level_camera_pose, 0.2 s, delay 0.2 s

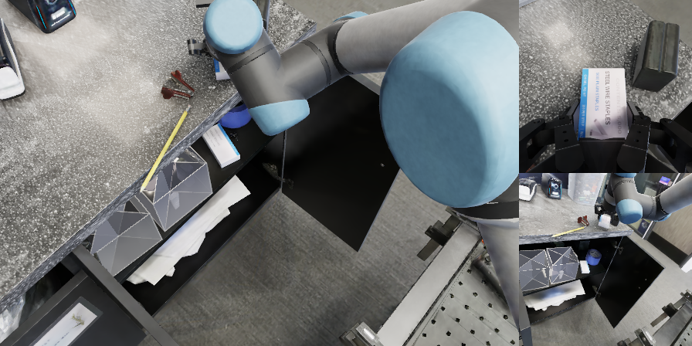R -59 738 646, -9 82 56, 99 0 15, 51. Camera 1154, 0 88 47, 100 0 0
R485684412491582556599500515051

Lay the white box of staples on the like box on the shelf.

R493677392478580555594502535011
